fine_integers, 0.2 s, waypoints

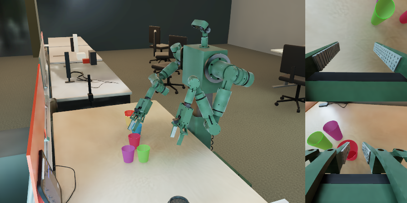R 555 101 120, 60 38 -70, 42 -90 -13, 34. L 398 428 163, 29 -1 -96, -3 -100 0, 85. Camera 983 1680 902, -32 -88 -34, -94 34 0
55533,10094,11973,-26169,-5060,-10321,3428,39820,42841,16332,31015,-501,4645,8520

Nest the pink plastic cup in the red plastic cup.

55659,10180,11613,-26174,-5068,-10319,3606,39820,42841,16332,31015,-501,4645,8520
